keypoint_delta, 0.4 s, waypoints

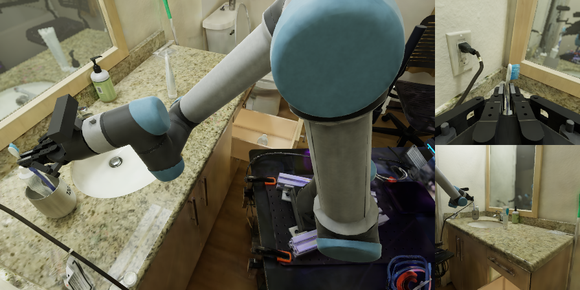R -390 387 315, -94 30 -14, -18 -13 98, 6. Camera 618, 0 74 67, 100 0 0

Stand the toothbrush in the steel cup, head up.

R501534499499501507501503494
